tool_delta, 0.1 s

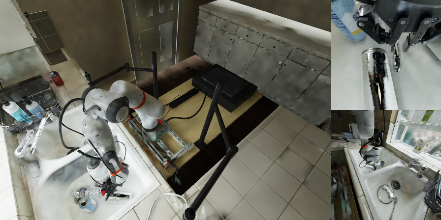R -376 1145 288, -3 100 -9, 24 10 97, 27. Camera 918, 0 77 64, 100 0 0

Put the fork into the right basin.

R501495508502500501499
